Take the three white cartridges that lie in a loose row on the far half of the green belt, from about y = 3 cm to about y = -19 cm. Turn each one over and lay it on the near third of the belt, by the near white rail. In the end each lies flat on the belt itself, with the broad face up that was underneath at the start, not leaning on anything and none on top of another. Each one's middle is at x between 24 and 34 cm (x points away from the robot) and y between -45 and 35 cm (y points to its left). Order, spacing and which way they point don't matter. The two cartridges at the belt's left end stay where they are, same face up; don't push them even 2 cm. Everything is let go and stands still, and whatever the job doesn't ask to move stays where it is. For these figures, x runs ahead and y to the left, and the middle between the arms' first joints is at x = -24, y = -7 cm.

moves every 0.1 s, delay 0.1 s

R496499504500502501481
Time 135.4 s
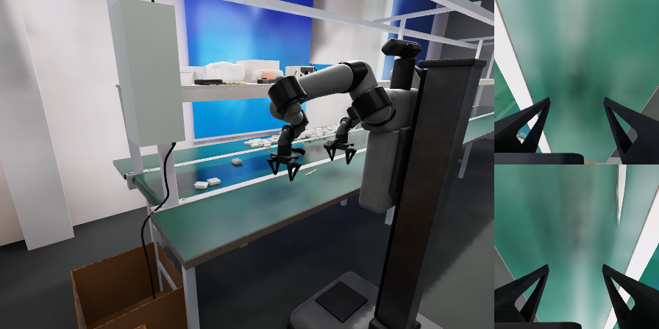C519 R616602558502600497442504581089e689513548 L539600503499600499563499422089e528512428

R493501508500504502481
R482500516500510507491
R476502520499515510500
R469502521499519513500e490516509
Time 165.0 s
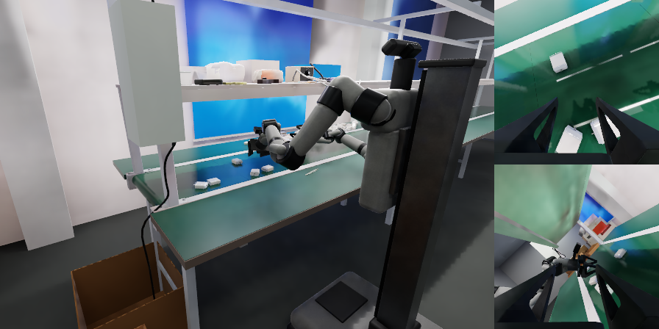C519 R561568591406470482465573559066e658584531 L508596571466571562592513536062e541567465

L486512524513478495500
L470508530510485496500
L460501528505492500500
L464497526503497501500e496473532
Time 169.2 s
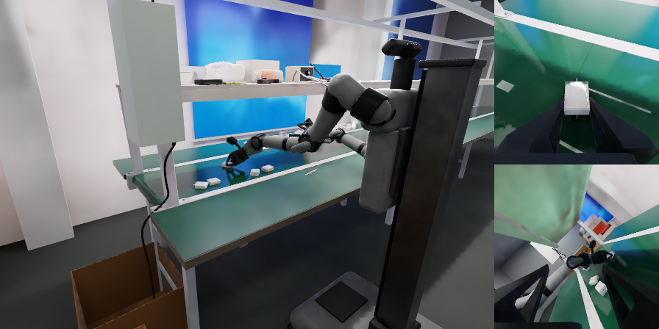C519 R561567591407470482465572559089e658584531 L475610577432562540550500586039e565559501

R502499499 L503487499500500500462e515499508
R503500499 L513473502502501498490
R504501499 L521465503504504497490
R505501499 L529468504512510493490
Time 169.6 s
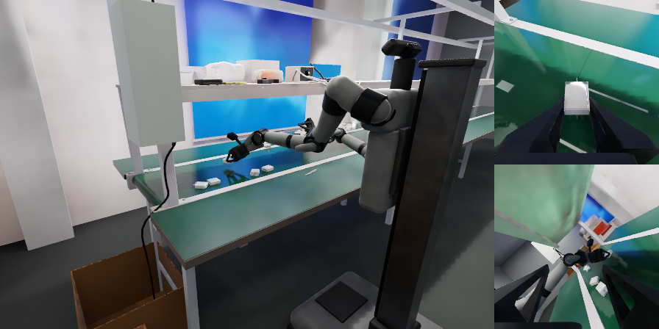C519 R562567590407469482464572560089e658584530 L478602577433562542551498586039e571561502

R506501499 L533476502517516490490
R502500498 L533486496518517488490e507535475
R498499497 L533490495518517487490e499531472
R495499496 L533488498518518489490
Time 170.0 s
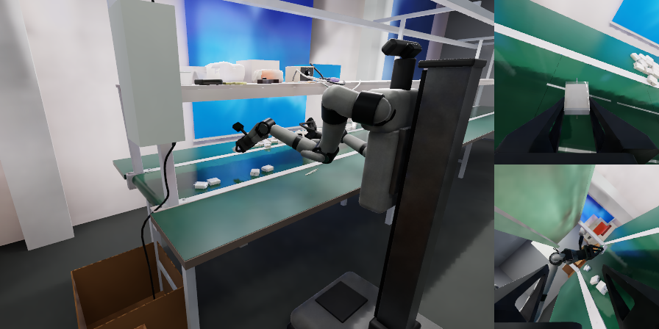C519 R564566590407469482465572560089e659585530 L491589579455556570567469568039e579571497

R493498496 L534485501519519489490
R492498497 L537485503520519489490
R492498497 L536486501520519489490
R492498496 L537488500519519488490
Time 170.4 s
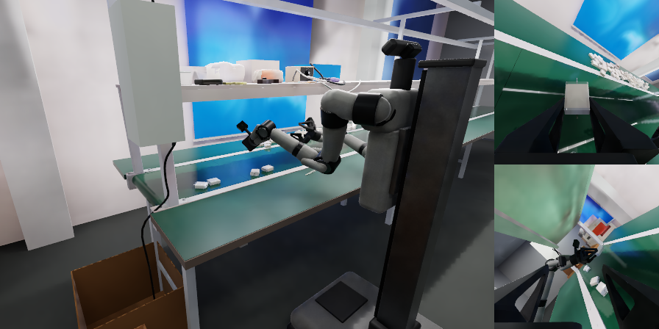C519 R562566590406469483465572560089e658585529 L506582581485536592574443534039e579579490

R492498497 L535488499519518488490
R492498497 L536487500519518488490
R493498498 L537486500519518489490
R494498499 L538486500519518489490
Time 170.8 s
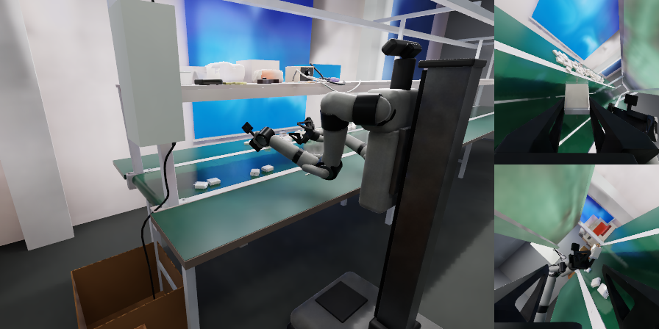C519 R560565589407469483465572560089e657585529 L521575582516508598567426495039e579583485

R494499498 L539488501519518488490
R494499498 L538487501518517489490
R494500499 L538485501517517490490
R495499499 L534484501514514492490
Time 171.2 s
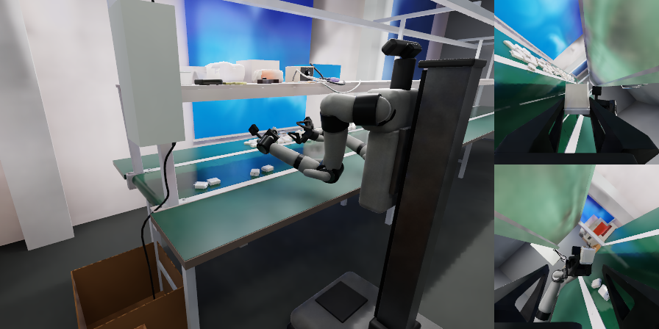C519 R559564589407469482465572560089e656585529 L536569582538478590549423460039e580585482

R495499499 L528486501511511493490
R496500499 L519490500507507495490
R496500499 L513494501504504497490
R497500499 L506496500502502498490
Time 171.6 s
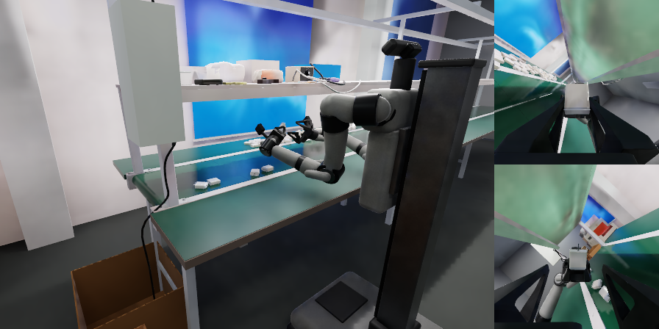C519 R559564588407469482464572560089e656585530 L546564582547464580537426444039e580585482

R497500499 L504498500e498501497
R497500499 L503499500
R498500499 L502502501
L501502501
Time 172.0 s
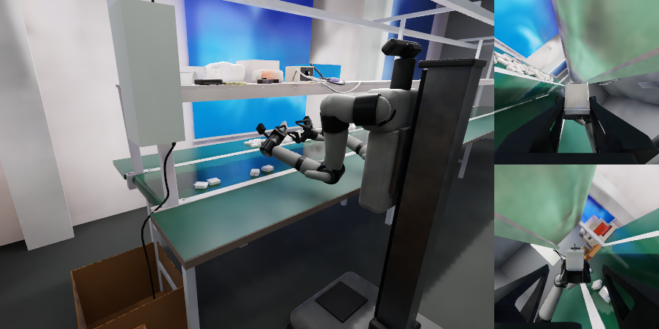C519 R558563588407469482465572560089e655585530 L547563582548461579535426442039e580585482

hold
hold
hold
hold
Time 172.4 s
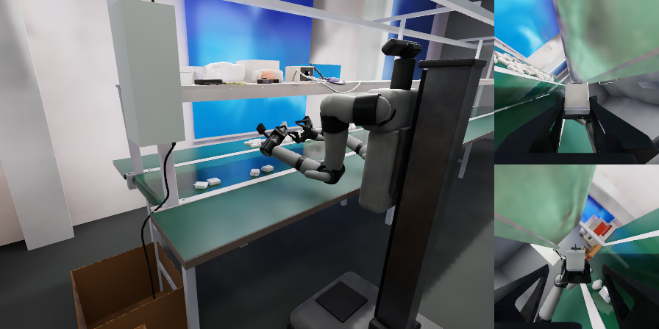C519 R558563588407469482465572560089e655585530 L547563582548461579535426443039e580585482

hold
R489497498499500499494
R479493495499500499494
R475489494500500501489
R476490496500501501489
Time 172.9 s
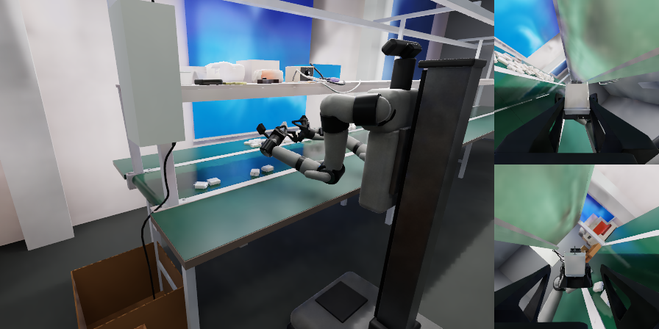C519 R552562586406470482465573559081e652585530 L547563582548461579535426443039e580585482

R483494499500501500489
R490495500500501501489
R497497503500501501489
R499500502500501500489
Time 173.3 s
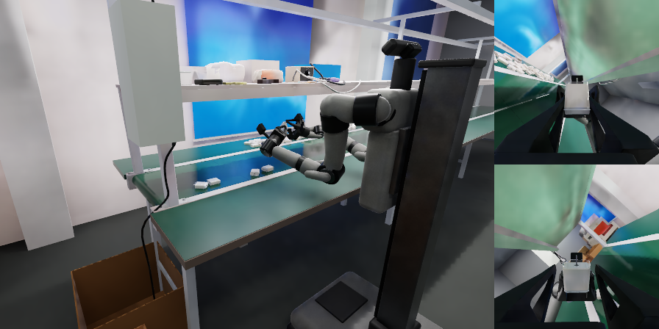C519 R546560585406470482465573558062e647584530 L547563582548461579535426443039e580585482

R500500502500501500489
R500499501500501500489
R500499501500500501489
R501500501500500501489
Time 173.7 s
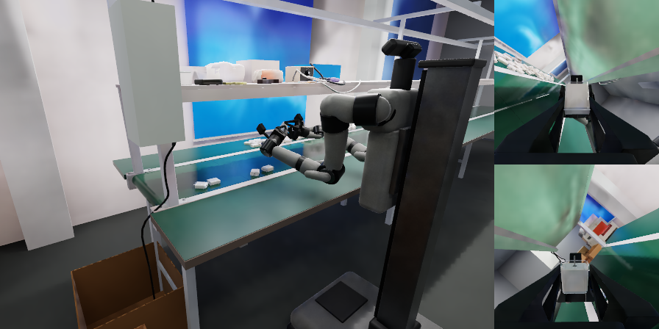C519 R546560585406470483466574558044e647584530 L547563582548461579535426443039e580585482

R501499501500500501489
R501499501500500500489
R501499501500500500494
R500499501500500500461 L500500500501500500525
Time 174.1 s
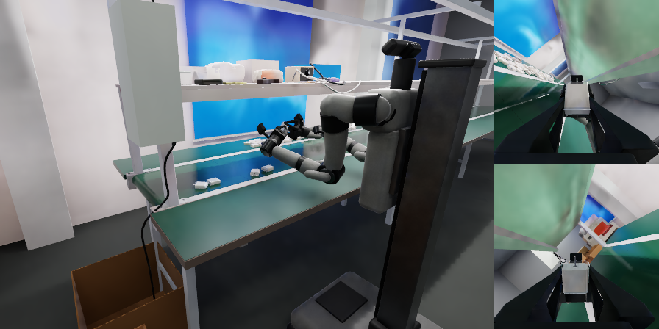C519 R546560585406470483466574558039e647584530 L547564582548461579535426443039e580585482

R500500500500500500461 L500500500500500500525
R501500500500500500462 L500500499500500500522
hold
hold
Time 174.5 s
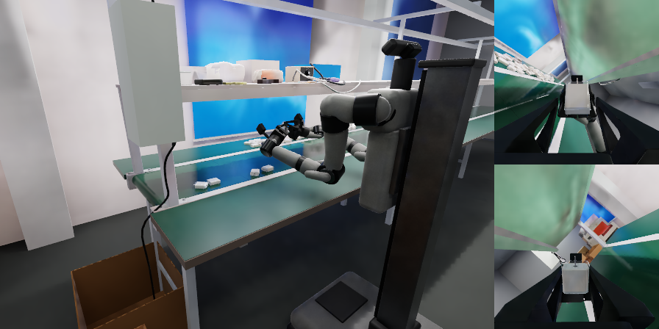C519 R546560586406470483466574558039e647584531 L547564582548461579535426442062e580585481

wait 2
R504504501501500499490 L496502495
R508508501502499497490 L493504490
R509516499508496489490 L483502477
R509524499514494482490 L471500465
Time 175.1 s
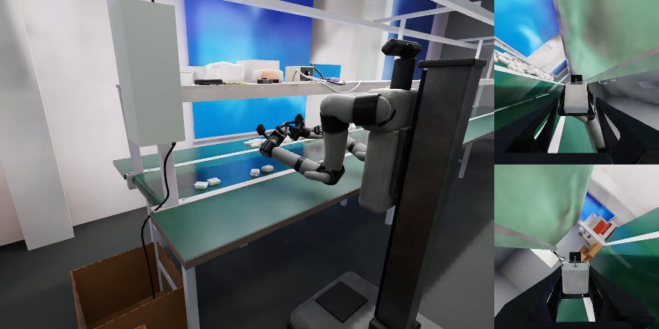C519 R548563586405474481468573560039e650583532 L546564580548461578534426442062e579586480

R507526497519492477490 L463498458
R503528495521490474490 L462494457
R501531495521490472490 L467490463
R500529496521491473490 L473492470
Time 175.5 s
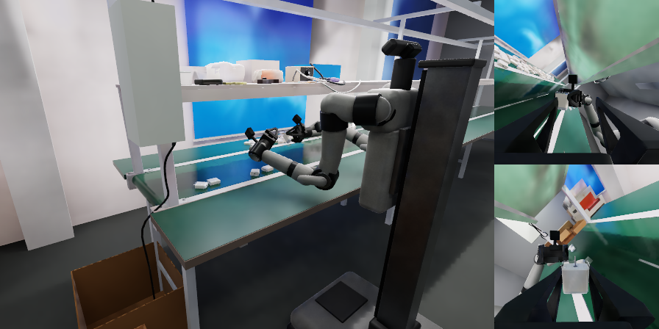C519 R550575584406513469484564575039e657574542 L532565563547461579534425443062e572587473

R499531497521492473490 L483495480
R499532498521492473490 L488497487e487499487
R497531499521492473490 L495497493e491500490
R496528500521492473490 L496502498
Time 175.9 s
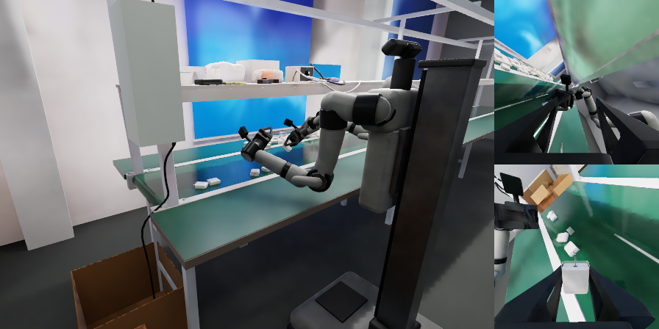C519 R549591581428561468494540591039e654559552 L525562555548461578534426442062e566587468

R495527500521492474490 L497501500
R492525498521492475490 L498501501
R491522498520492476490 L498500501
R491519498519492478490 L498500501
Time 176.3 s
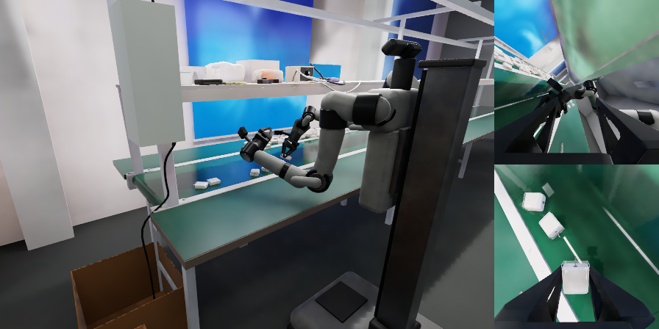C519 R548604580456588481494518598039e644547555 L525563555548461578534426442062e565587466

R492513499515494483490
R493510497511495486490
R496509499507497491490
R496506498503499496490 Le496500495
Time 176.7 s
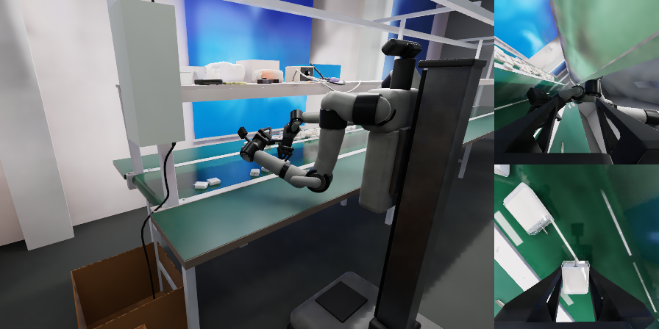C519 R546611579480598497488501599039e630540553 L525563555548461579535426442062e565587466

R498502499 Le496500495
L500502499
hold
hold
